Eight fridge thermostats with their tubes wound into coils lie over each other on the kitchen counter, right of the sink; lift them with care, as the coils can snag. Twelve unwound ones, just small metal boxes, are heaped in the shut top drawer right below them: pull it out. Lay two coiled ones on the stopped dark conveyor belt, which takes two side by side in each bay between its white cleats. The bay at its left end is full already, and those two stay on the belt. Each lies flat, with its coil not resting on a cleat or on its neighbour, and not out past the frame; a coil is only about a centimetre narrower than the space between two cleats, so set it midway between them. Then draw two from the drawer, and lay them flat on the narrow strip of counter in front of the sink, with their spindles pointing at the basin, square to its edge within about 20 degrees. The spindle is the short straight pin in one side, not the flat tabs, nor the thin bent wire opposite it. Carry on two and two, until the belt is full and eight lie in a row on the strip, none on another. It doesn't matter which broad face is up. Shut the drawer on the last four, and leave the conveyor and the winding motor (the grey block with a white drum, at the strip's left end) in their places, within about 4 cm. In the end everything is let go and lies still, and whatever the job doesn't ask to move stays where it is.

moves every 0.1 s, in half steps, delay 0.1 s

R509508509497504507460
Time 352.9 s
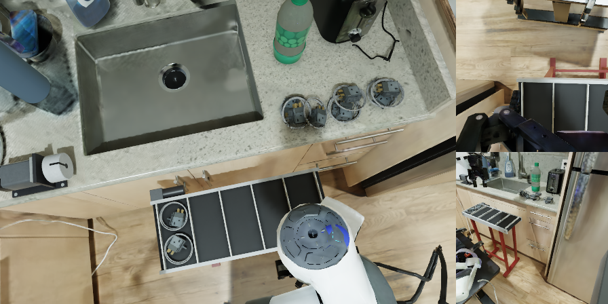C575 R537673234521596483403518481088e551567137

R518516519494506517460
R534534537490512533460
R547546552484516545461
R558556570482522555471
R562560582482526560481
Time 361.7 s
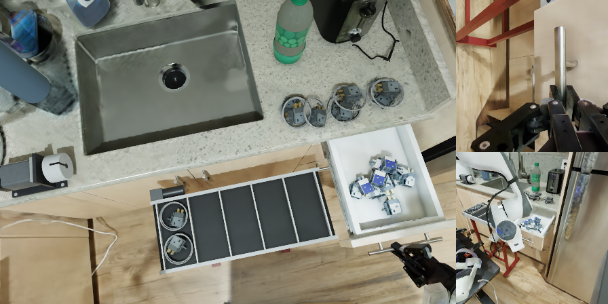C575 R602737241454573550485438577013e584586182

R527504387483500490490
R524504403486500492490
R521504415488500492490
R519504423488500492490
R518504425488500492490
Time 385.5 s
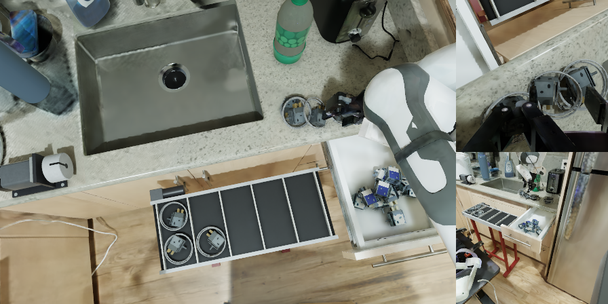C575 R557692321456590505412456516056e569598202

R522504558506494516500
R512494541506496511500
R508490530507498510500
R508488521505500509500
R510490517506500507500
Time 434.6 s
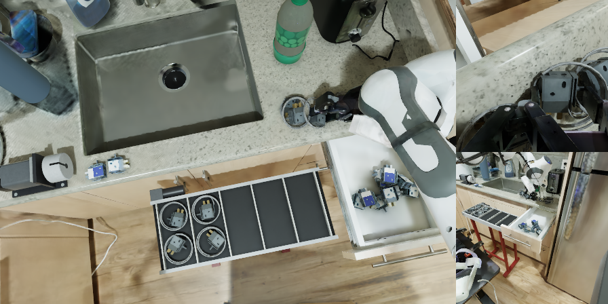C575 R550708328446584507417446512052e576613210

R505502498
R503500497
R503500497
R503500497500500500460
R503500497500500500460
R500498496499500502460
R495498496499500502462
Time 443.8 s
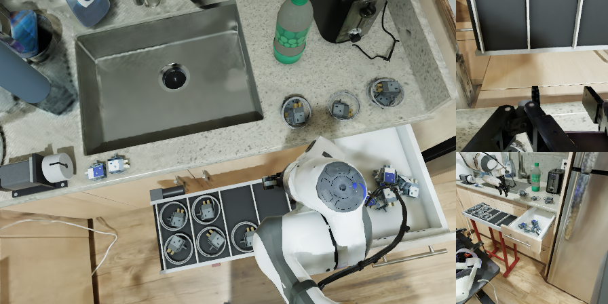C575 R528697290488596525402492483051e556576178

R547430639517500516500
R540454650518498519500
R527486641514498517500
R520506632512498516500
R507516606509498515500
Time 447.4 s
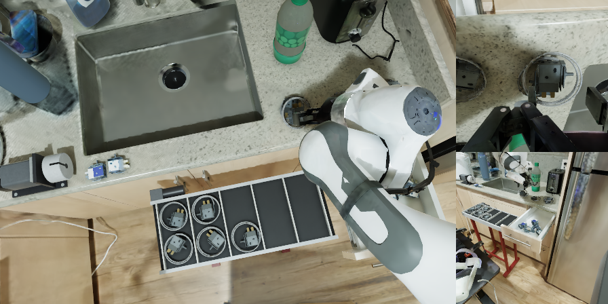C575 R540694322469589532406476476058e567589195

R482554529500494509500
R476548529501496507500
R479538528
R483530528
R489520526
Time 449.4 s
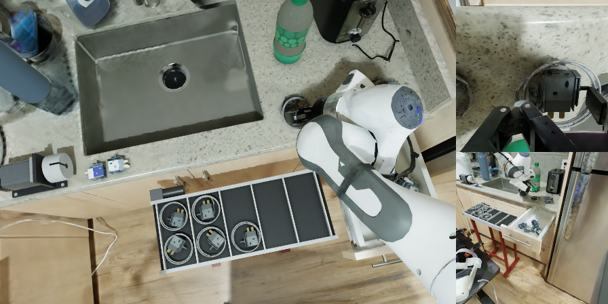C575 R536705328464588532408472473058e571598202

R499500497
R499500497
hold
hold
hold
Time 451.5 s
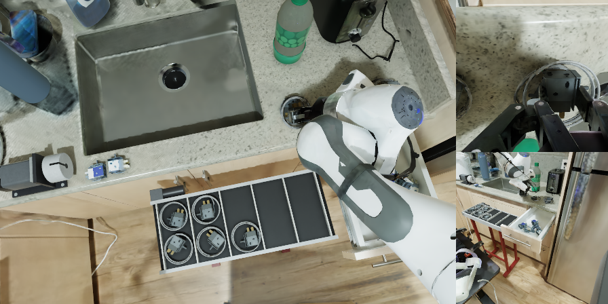C575 R536704328464588532408472473036e571597201

R498424464497500497490
R492420439496502494490
R471434397491502490490
R457448362487502485490
R444464337483502479490
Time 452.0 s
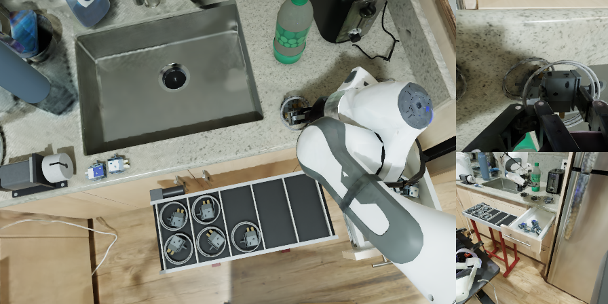C575 R532693319466590529407473474036e567589194

R440472322482504477490
R433498327482504472490
R429522337483504470490
R427562369483504470490
R427590399484504473490
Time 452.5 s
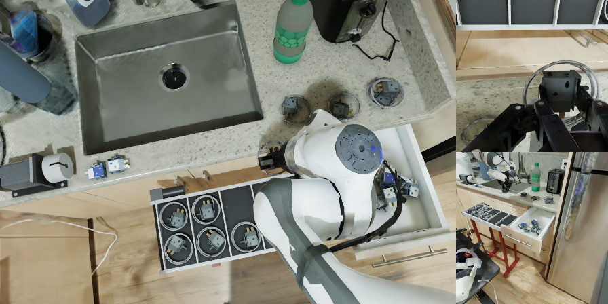C575 R516697289480597516404484477036e557578182

R427614432485506476490
R423628457487506479490
R421634476488504482490
R419636486489504484490
R431622502492502488490
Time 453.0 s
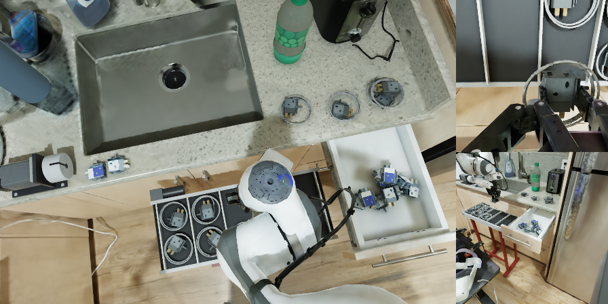C575 R503720273496600504402497479036e549583188

R443610514495502491490
R464592526
R479578532
R489562534
R492548533506502501490
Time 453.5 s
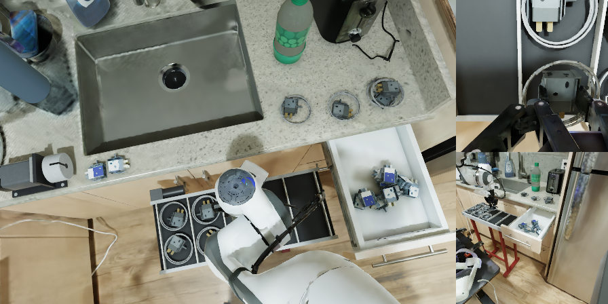C575 R497738271500600499402500480036e544592199

R489528530506500501490
R488514527506500501490
R487504525507500499490
R489498526507500499490
R489498524507500499490
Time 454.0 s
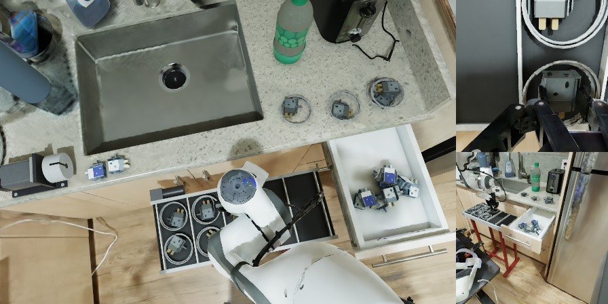C575 R497742272500600500402500480036e543596202

R489498524
R491500520
R494502513
R497502507
hold
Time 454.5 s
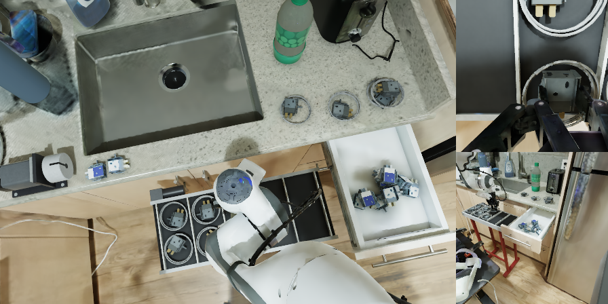C575 R496741275501600502402501480036e541596202

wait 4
R501504494
R501508492497500501490
R501514487
R502516486496500500490
R502516486
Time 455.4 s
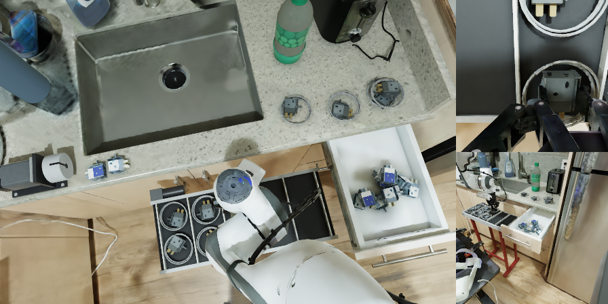C575 R496743274501600502402501480036e541597203

R503514488
R502508490
R502504495
R502500495497500501516
R502500495497500501516
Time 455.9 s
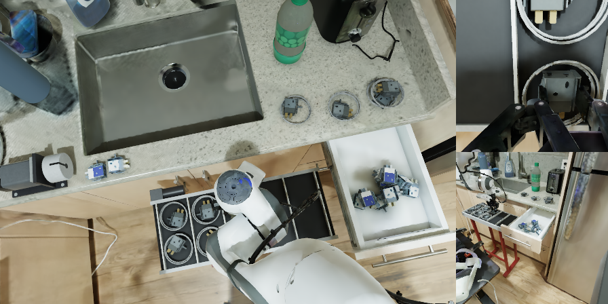C575 R496745273501600501402501480036e541598203

R502500495497500501516
R502500495497500501510
R502476495
R502454495
R521426496497508501500
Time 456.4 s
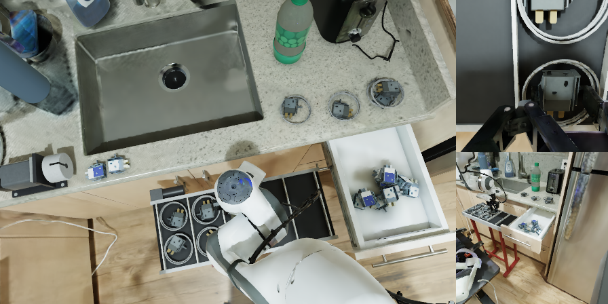C575 R496744274500600501402500481052e542597202

R542402495498516499500
R590412490496536500514
R630430484496552500514
R662450481494566499512
R678462479496574500500
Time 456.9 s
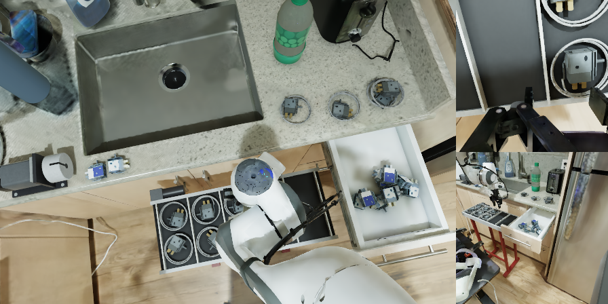C575 R508733278500600502400500498065e547590198

R680466480496578500500
R673466481497578503500
R668466483497578503500
R664464486498578504500
R663466488498580504500
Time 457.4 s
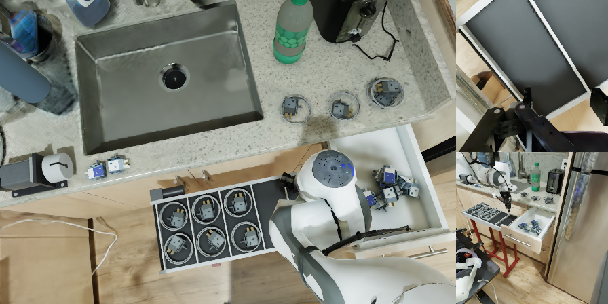C575 R547728279501600501413501549066e557585192

R663466488498580504500
R657468487497578503500
R651468491497574503500
R625470495496566505500
R604474498496556505500
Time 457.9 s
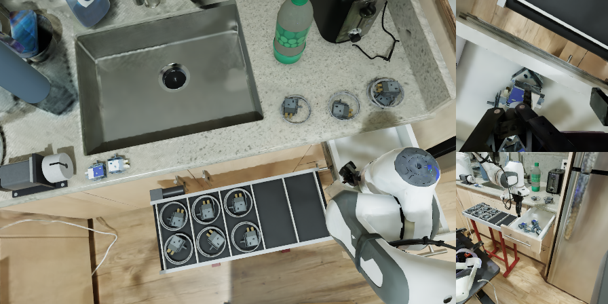C575 R580724280502600501446500584066e564584189

R571480499498542505500
R544486500498532505500
R518492499498520505500
R501496498495512506500
R493498497495508506500
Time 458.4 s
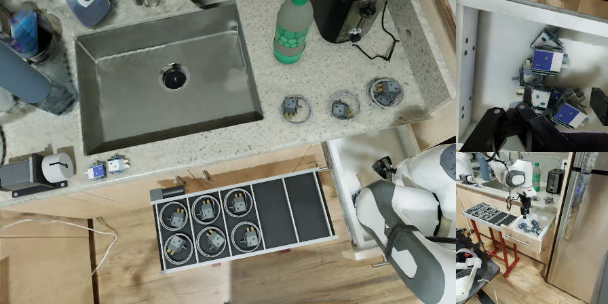C575 R592721280503600501462500592066e567584189

R491500496495506506500
R491502496498504505500
R491502496498504505500
R493502497
R496500500
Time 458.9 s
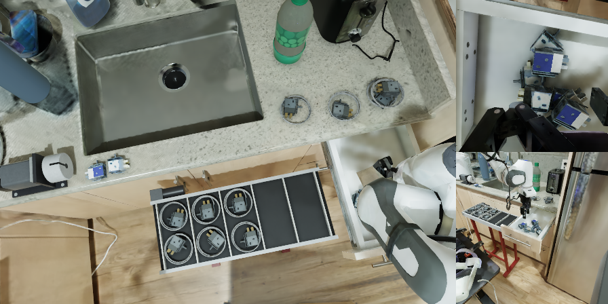C575 R591721280501600500464500593066e567584189

hold
hold
hold
hold
hold
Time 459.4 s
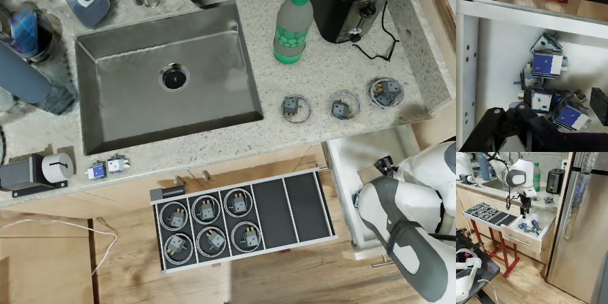C575 R591721280500600500465500594066e567584189

hold
hold
hold
R495502496500506500512
R490506493500512500512
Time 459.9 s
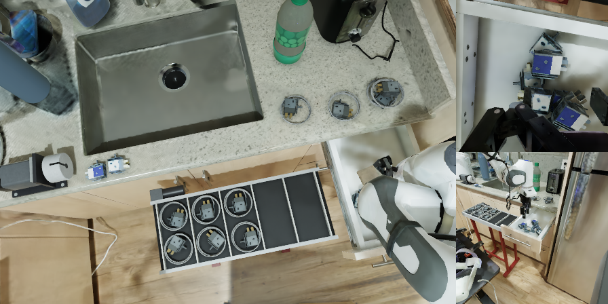C575 R591721280500600500464500593068e567584189

R483518488500518500509
R479532484498524499500
R483550484501520498500
R490564489502514496500
R499572493503510497500
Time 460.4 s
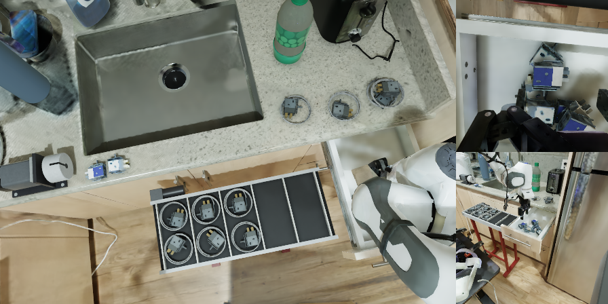C575 R587726278499600498472502596078e566586191

R504578495503508497500
R505568498503506497500
R506558501503506497500
R507538503503504497500
R508522506504504495500
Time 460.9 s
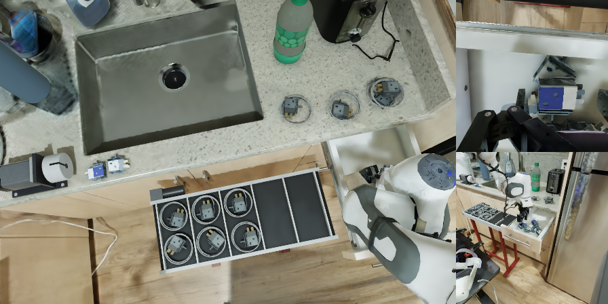C575 R587739277498600497473502596078e567591197

R509510509504504495500
R507504508504504495500
R508500506503504497500
R508500506503504497500
R506500505503504497500
R507502503503504497500
R507502503503504497500
